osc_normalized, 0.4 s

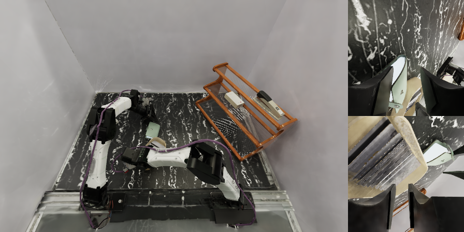R 240 88 63, 59 10 -80, 70 42 57, 21. L 447 89 45, 6 -74 -67, -9 -67 73, 44. Camera -110 -20 812, 62 -2 -79, -1 -100 1

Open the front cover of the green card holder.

[0.000, 0.000, 0.000, 0.000, 0.000, 0.000, 0.53, 0.003, 0.009, -0.006, -0.002, 0.008, 0.004, 0.03]
